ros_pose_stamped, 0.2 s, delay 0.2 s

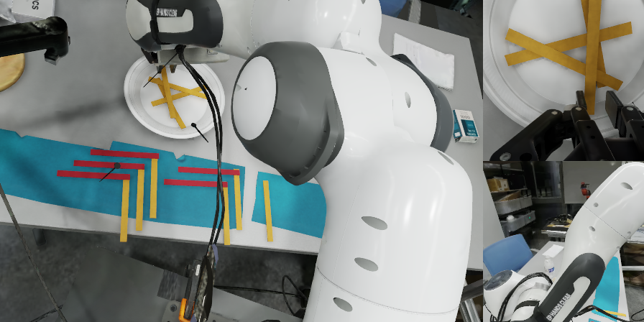R 621 314 47, -3 0 -100, -53 85 1, 27. Camera 53 246 865, 45 -17 -88, 27 -91 31
pose: {position: {x: 0.6210, y: 0.3139, z: 0.0466}, orientation: {x: 0.273, y: -0.962, z: -0.003, w: 0.017}}
gripper: {position: 0.0272}

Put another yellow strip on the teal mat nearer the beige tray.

pose: {position: {x: 0.6283, y: 0.3176, z: 0.0293}, orientation: {x: 0.265, y: -0.964, z: 0.000, w: -0.001}}
gripper: {position: 0.0268}
